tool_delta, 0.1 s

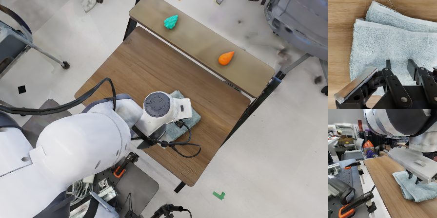R 30 916 234, 13 98 15, -77 0 63, 35. Camera 948, 0 96 28, 100 0 0

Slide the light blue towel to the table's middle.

R484492519499499501501
